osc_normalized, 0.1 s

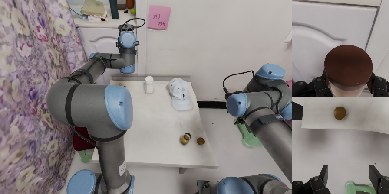R 332 -387 245, 1 0 -100, 98 20 1, 65. L 779 201 370, 81 15 -57, 19 -98 0, 56. Camera -95 45 896, 64 3 -77, 5 -100 0

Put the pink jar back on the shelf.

[0.000, 0.000, 0.000, 0.000, 0.000, 0.000, -0.50, 0.079, 0.078, 0.100, -0.001, 0.000, -0.036, 0.63]
